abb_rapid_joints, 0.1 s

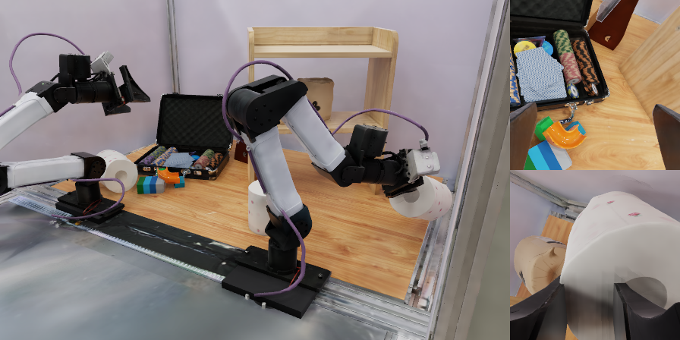R joints -33 69 19 37 9 50, 304 -506 152, 72 -66 -22, -58 -40 -71, 33. L joints -5 11 36 -33 0 -27, 190 271 280, 99 -10 -14, -3 -89 46, 91. Camera -668 -616 553, 80 45 -38, 49 -87 0
T_ROB_R: MoveAbsJ [-33.0,69.1,19.1,37.3,8.6,49.6], vmax, fine, tool0;
T_ROB_R: g_MoveTo 32.8;
T_ROB_L: MoveAbsJ [-5.4,11.1,36.4,-33.3,-0.2,-27.1], vmax, fine, tool0;
T_ROB_L: g_MoveTo 90.6;

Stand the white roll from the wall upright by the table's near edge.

T_ROB_R: MoveAbsJ [-32.6,67.9,19.8,40.0,6.9,49.7], vmax, fine, tool0;
T_ROB_R: g_MoveTo 0.0;
